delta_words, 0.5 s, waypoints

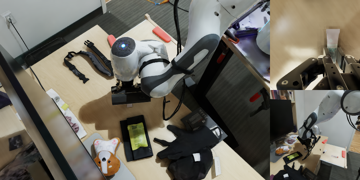R -32 817 378, 0 100 0, -99 0 -11, 17. Camera 832, 0 89 45, 100 0 0

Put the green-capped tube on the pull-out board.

R right 17 up 44 away 45 cw 10 close 17
